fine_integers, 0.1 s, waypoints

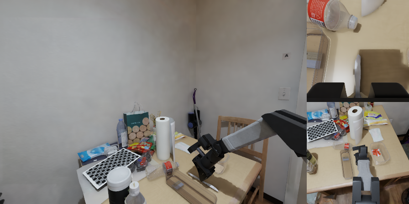R 473 -78 23, 56 4 -82, 7 -100 -1, 8. Camera 164 455 525, 79 -60 -14, -61 -79 -4
47333,-7787,2283,-29738,-987,-9235,763

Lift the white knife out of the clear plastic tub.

47498,-8314,1385,-29809,-936,-9129,0
